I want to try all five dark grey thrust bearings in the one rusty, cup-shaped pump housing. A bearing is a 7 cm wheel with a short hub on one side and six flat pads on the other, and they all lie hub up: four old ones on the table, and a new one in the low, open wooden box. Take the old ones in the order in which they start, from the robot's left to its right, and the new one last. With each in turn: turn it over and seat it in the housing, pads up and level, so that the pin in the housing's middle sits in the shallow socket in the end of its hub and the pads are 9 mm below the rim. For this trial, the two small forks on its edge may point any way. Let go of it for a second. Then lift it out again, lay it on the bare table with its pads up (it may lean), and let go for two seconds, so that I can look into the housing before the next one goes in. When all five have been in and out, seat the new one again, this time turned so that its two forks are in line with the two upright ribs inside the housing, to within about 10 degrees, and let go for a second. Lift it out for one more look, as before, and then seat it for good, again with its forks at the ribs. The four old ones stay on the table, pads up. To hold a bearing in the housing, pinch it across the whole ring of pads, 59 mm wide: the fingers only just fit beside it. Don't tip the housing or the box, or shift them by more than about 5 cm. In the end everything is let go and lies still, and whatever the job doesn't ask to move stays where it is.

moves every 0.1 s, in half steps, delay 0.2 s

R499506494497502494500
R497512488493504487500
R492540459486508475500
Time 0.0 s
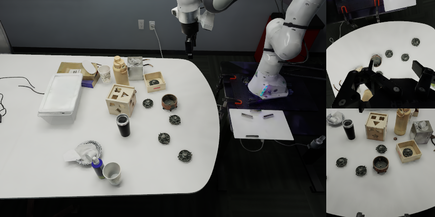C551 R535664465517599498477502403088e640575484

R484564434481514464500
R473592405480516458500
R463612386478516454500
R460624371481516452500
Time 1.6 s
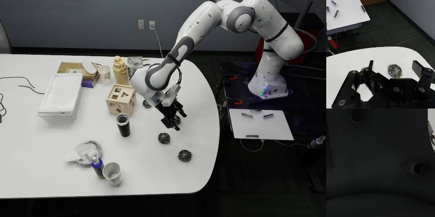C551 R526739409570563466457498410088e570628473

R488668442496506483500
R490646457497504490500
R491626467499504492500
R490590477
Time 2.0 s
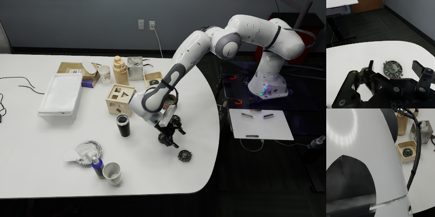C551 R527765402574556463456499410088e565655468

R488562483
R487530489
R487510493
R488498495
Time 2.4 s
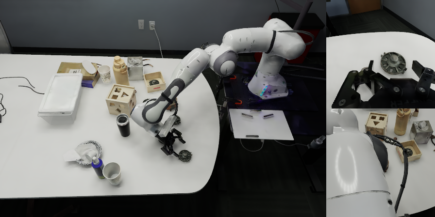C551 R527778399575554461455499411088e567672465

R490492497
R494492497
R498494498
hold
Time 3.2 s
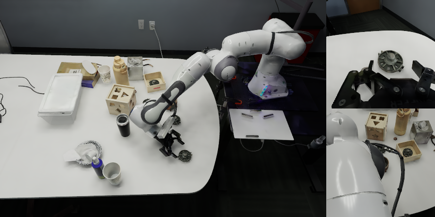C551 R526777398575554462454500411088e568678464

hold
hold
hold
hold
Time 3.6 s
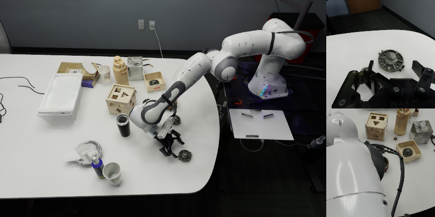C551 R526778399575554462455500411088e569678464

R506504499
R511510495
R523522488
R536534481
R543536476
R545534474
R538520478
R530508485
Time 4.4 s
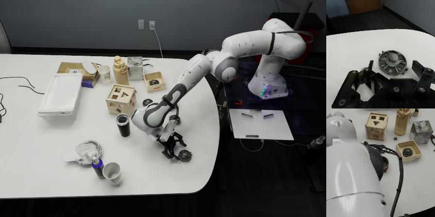C551 R531783396576554463455502411088e569678463

R517496492
R508490497
R504488500
R504490500
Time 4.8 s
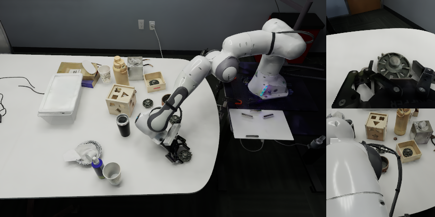C551 R534785394576554463455503411088e569677462

R504492500
R510494503
R520498506
R525506507
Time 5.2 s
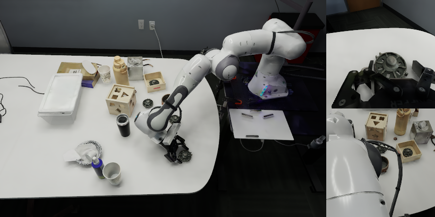C551 R531783394574556462455500411088e568674462

R528512505
R522512502
R512508499
R502504496
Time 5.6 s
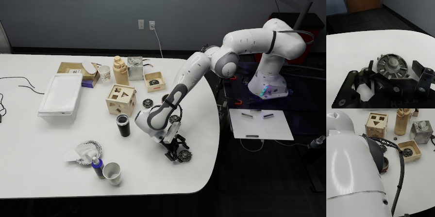C551 R534783395575554462455500411088e567672463

R496500498
R496500498
R496500498
R496500498
R496500498
R496502498
R498502498
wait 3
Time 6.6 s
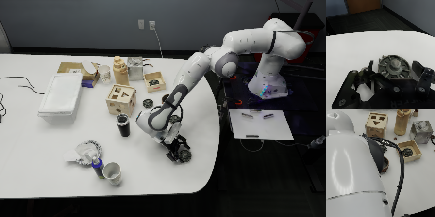C551 R534783394575554462455500411088e567672463

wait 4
R500502500500500500460
R500502500500500500460
R500502500500500500460
R500502500500500500460
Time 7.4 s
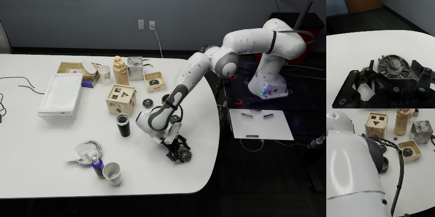C551 R534784394575555462455500411075e567672463

R500502500500500500460
R500502500500500500460
R500490500506502501460
R500478502514502501490
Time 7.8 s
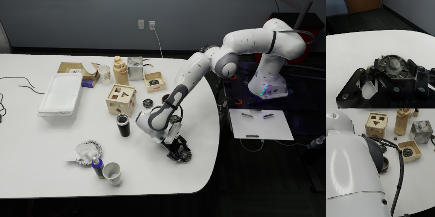C551 R534783394575555462455500411069e567672463

R501456510534506503490
R502434520554508507490
R506422539577510514490
R512414558593512517490
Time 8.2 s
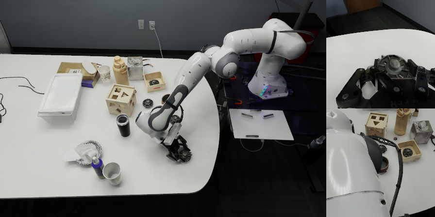C551 R533783394573559465452509413069e568667460

R519424574602516522490
R526434587606520527490
R529452595606524531490
R530464601603526534490
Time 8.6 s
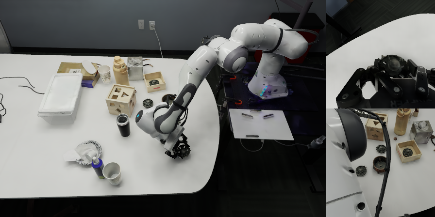C551 R531776398566574488445538426069e570653453

R528474603601528540490
R526480603596528544490
R522484601594528549490
R520486598591528551490
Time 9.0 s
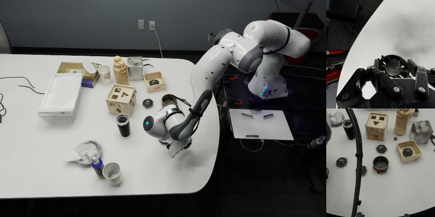C551 R533773411551582526426557465069e579642440

R519490596589526557490
R517496594587524559490
R515506592581522558490
R513512588577518558490
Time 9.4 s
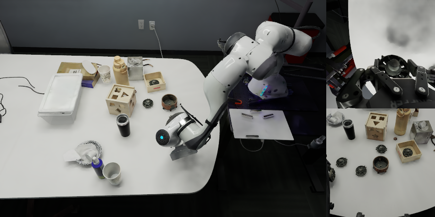C551 R534773421535576555409541500069e588642429

R510518577566514549490
R506520565556510542490
R499518548541506530490
R496516536530504521490
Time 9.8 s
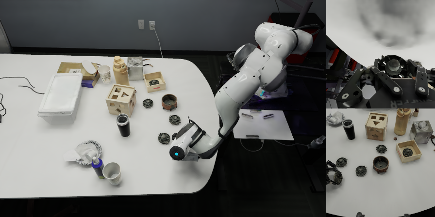C551 R536777430521562576402512518069e596650421

R495506528521502510490
R496494524514502503490
R496488522510502499490
R498484522508502499490
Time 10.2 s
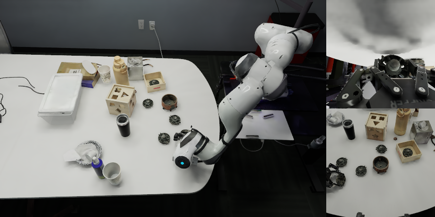C551 R536781432517556581402500520069e599657418

R502490520506500497490
R504498520506500497490
R504504519504500496490e500512500
R504508517504502496490e502516500
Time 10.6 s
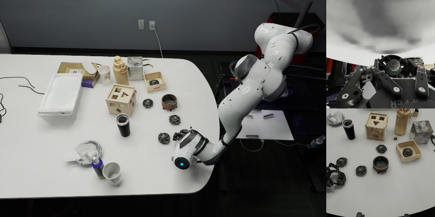C551 R535780433516555582402499520069e599659418

R505504515504502496519
R507502513502502496519
R509500509503502494519
R511500507501502494512
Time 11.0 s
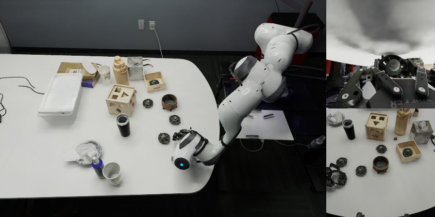C551 R535781434516553583402498520076e599660418

R511502507501502494500
R511504509499502494500
R511504509
R507504507
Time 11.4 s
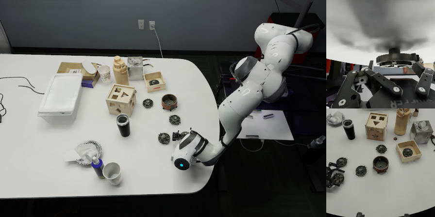C551 R535781434516553583402498520088e599660418

R505502507
R504500504
R504498504
R504498502
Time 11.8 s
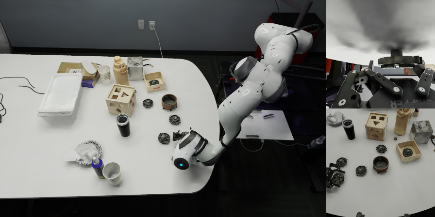C551 R536782434517553583402500520088e599661418

hold
hold
R500490498492500501500
R500480496485500505500
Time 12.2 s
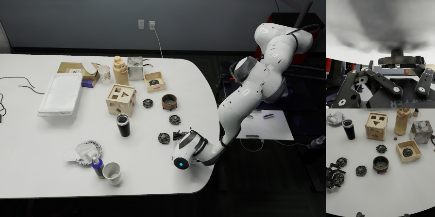C551 R536782435518552583402500520088e599660418

R499468492463500508500
R501454488446500513500
R508448485426502515500
R517444486416502516500
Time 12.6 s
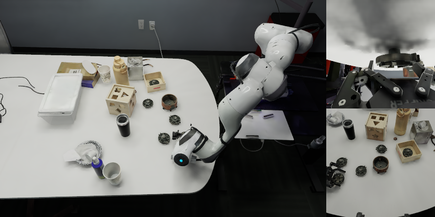C551 R533781434515563576402499520088e599651419

R528450485408502515500
R532458483404502515500
R532468479406502515488
R524470476408500515488
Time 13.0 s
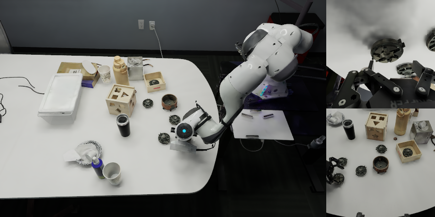C551 R531777431507590543402498520088e598629426

R514468477420500514491
R506466479432500513500
R498468480451500511500
R494472479463500510500
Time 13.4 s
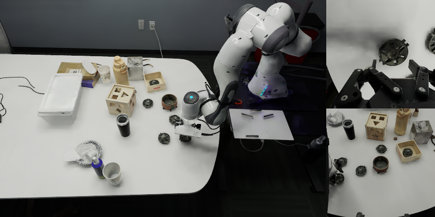C551 R535776429501600502402501521076e588615445

R494478479477500508500
R496484480487500505500
R494486481494500503500
R494488481
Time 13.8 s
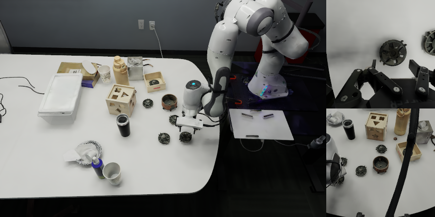C551 R535775429499599489402501520076e581612459

R493488485
R494492495
R496496502
R497500506
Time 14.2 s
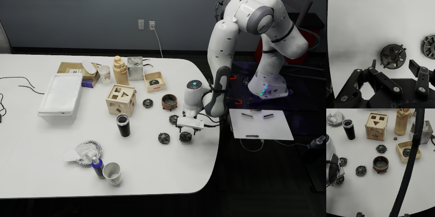C551 R534773426497599487402500520076e581612459

R500502504
hold
hold
hold
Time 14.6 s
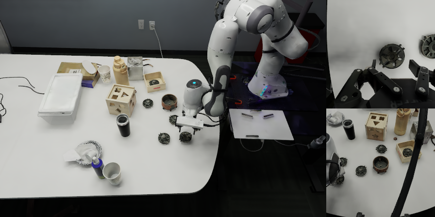C551 R534773426497599487402500521076e581611459

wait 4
R498504500504500498500
R496508498508500499500
R495518493516500498500
R491528487522502496500
R490536483520502496500
R486544481516502498500
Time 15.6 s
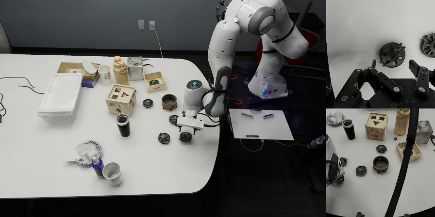C551 R535773427498600491402500520076e583612456

R487542489512502497500
R484538498508504497500
R484528502506504499500
R486520501
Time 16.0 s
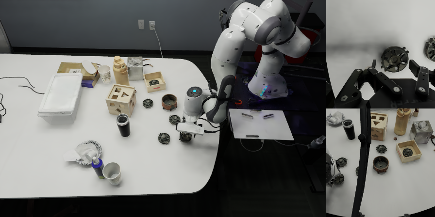C551 R535777424499600497402499519076e585615448

R488514499
R490510497
R490510497
R490510497
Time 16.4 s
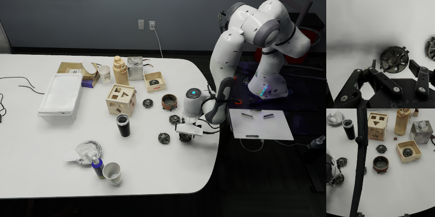C551 R534779425499600497402499520076e584616447

R492510497
R494508497
R498506498
hold
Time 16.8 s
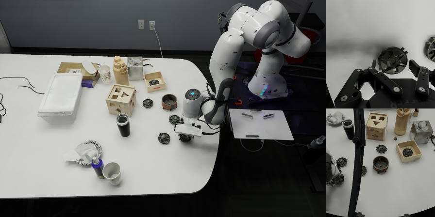C551 R533780425499600499402499521076e584617446

hold
hold
hold
hold
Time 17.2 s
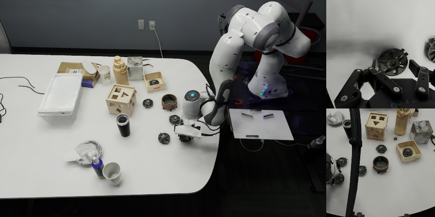C551 R533780424499600499402499521076e584618446

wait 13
R502496502
R502496502
R502496502500500498460
R502496502500500498460
R502498502500500500460
R500498504500500500460
R500500504500500500460
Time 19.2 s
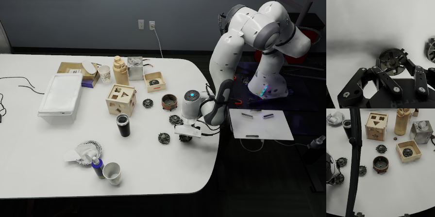C551 R533780424499600499402500521059e584618446

R498500502500500500460
R498500502500500500460
hold
hold
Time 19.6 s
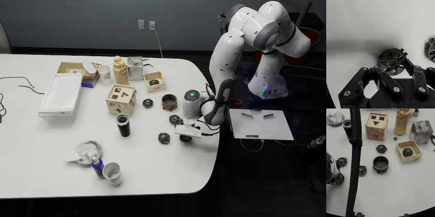C551 R533780425500600499402500521059e584618446

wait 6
R500482500500498500490
R500464502
R492426523500480500490
R487390547500464500490
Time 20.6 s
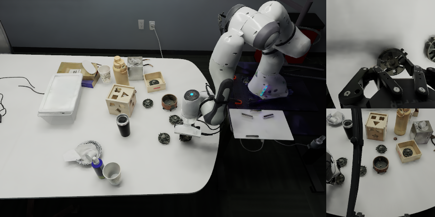C551 R533779425500600499402500521059e585617447

R478380584500438500490
R471384614500420500490
R466408637500404500490
R465434647500396500490
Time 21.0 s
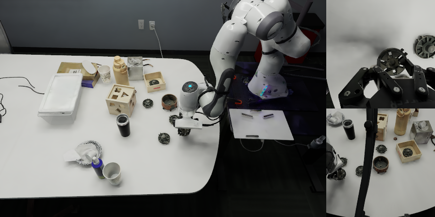C551 R528766433499600500400499495059e587607455

R466458643498390498490
R465474635498388498490
R461486629498386498490
R455492626498386500490
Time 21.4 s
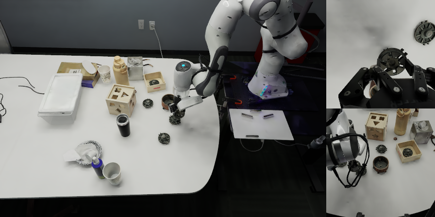C551 R522758458500600501417501444059e587600473

R452500620496390500490
R447506613496394500490
R447518593496408500490
R448532575496422500490
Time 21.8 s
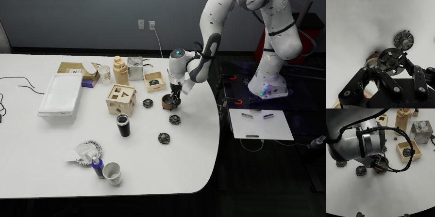C551 R518756480501600501460501408059e585600488

R456544540496446500490
R462550514496464500490
R471542493498480502490
R474528483498490502490
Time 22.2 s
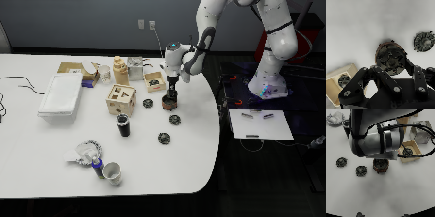C551 R514760492502600501491501400059e583603497

R474518483498494502490
R473510485
R475508487
R477508488
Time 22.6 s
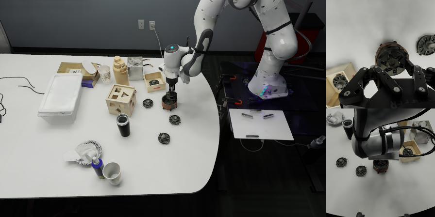C551 R514762492502600501495501400059e581606498

R481510488
R487508493
R492506495
R498502498
